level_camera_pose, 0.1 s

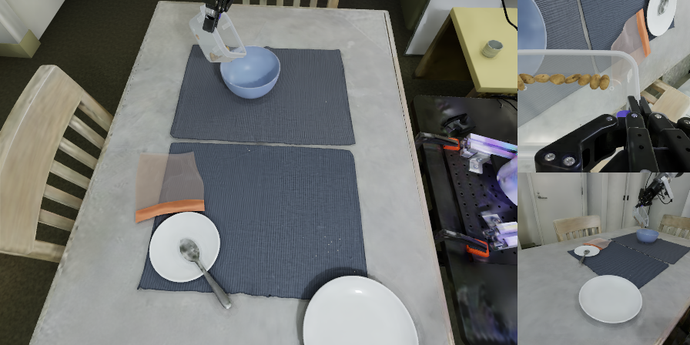R -93 361 502, -33 74 -58, -24 -66 -71, 5. Camera 595, 0 89 46, 100 0 0
R477590376467574442476434429005

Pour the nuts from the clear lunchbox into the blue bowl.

R476589376465574442477433429000
